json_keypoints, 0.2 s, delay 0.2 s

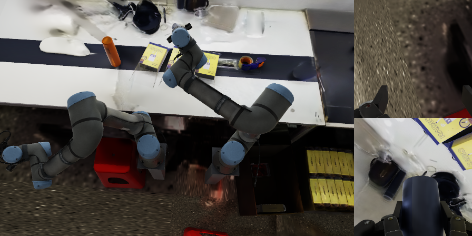R 577 104 423, 70 6 -71, -46 80 -39, 47. L -99 943 111, 9 46 -88, 95 -31 -7, 88. Camera -328 45 1475, 37 3 -93, 8 -100 0
{"right": {"points": [492.6, 96.5, 508.0, 592.2, 77.2, 435.7, 561.3, 130.7, 409.9]}, "left": {"points": [-109.9, 887.2, 216.8, -47.8, 926.0, 107.5, -149.7, 959.8, 114.6]}}

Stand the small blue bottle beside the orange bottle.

{"right": {"points": [493.7, 105.7, 512.9, 586.1, 104.0, 435.1, 573.8, 125.8, 424.8]}, "left": {"points": [-110.1, 887.3, 216.9, -48.1, 926.1, 107.6, -150.0, 959.8, 114.7]}}
